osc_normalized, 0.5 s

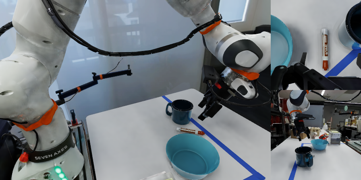R 554 -34 119, -35 33 -87, 68 73 0, 89. Camera 119 -426 515, 32 83 -46, 92 -39 -6

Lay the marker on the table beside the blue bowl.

[-0.002, 0.001, 0.000, 0.000, 0.000, 0.000, -1.00]
